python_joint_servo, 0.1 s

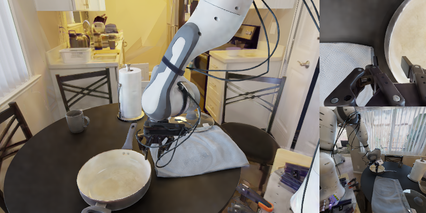R joints 13 23 -5 -136 26 163 30, 518 67 108, 9 12 -99, 70 70 15, 45. Camera 135 564 600, 52 -75 -42, -82 -57 -1
arm.servo_j([0.229, 0.397, -0.083, -2.379, 0.456, 2.851, 0.528])
arm.gripper.move(0.045)

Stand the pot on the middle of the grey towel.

arm.servo_j([0.257, 0.369, -0.079, -2.426, 0.470, 2.896, 0.566])
